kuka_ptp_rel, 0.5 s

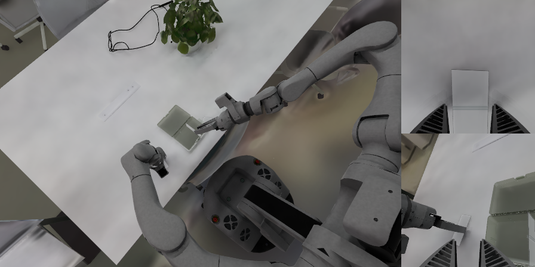R joints 64 -69 -147 -136 130 8 -15, 494 -22 201, 51 61 -61, 17 -76 -62, 29. L joints -35 30 109 -59 56 -59 -25, 586 195 27, 12 -4 -99, 26 97 0, 55. Camera 308 199 1093, 18 -23 -96, -78 -63 0

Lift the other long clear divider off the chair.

R: PTP_REL {A1 0.01, A2 -0.01, A3 0.00, A4 0.04, A5 0.02, A6 -0.07, A7 0.06}
R: GRIP(30.0)
L: PTP_REL {A1 0.46, A2 -0.31, A3 0.18, A4 0.43, A5 0.49, A6 0.41, A7 0.55}
L: GRIP(54.4)
